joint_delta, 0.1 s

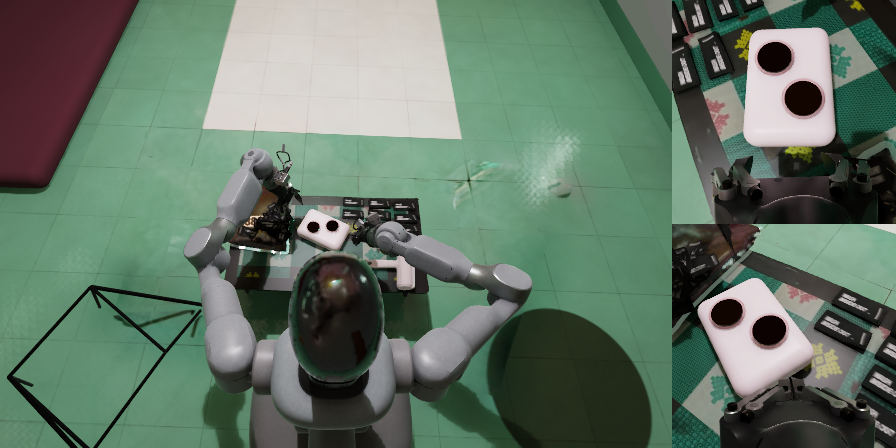R joints 9 42 -57 106 101 -41 30, 522 -56 342, 42 38 -82, 58 -81 -8, 0. L joints -9 -63 32 -45 4 -9 88, 618 160 339, -7 -39 -92, -93 36 -8, 76. Camera -98 10 1577, 47 0 -88, 4 -100 2

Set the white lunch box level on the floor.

R538537454458521505490500 L455438568627474425500499
